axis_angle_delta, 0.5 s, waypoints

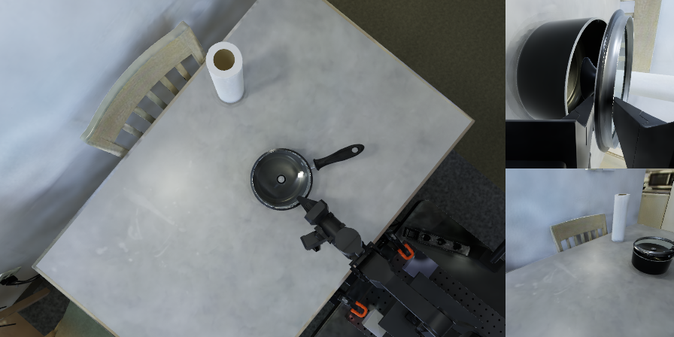R 491 -40 115, 90 -7 -44, 44 -4 90, 12. Camera 633 -2 1054, 2 -2 -100, -78 -63 0

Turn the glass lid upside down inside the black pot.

position: 0.5 0.0 -1.1; rotation: 0.07 1.00 -0.02 8.8; gripper: 2.4
